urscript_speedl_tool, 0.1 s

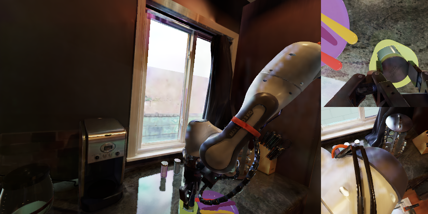R 156 432 486, 1 100 -1, -70 0 -72, 44. Camera 528, 1 10 100, 100 -8 0

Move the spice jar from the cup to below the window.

speedl(in_tool([0.000, 0.000, 0.000, 0.00, 0.00, 0.00]), a=5)
rq_move(245)
